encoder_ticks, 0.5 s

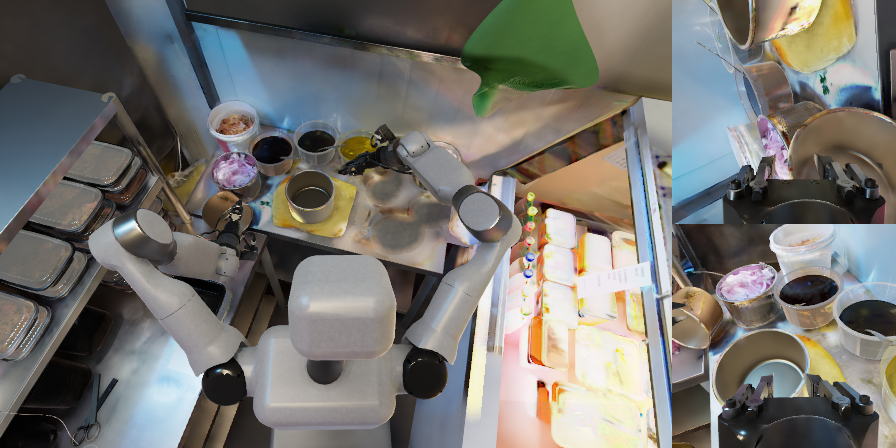R joints -121 -60 69 67 108 -20 -45, 667 -53 210, 26 70 -66, 85 -50 -19, 33. L joints 102 60 -28 -124 -51 28 -45, 573 299 136, 91 2 -40, -39 32 -86, 43. Camera -148 -21 1243, 50 -1 -86, -2 -100 0
671,1361,2833,2811,3280,1820,1536,33,3212,2730,1729,637,1470,2372,1536,43

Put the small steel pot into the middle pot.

754,1437,2791,2916,3275,1841,1535,34,3232,2774,1737,662,1433,2336,1516,40
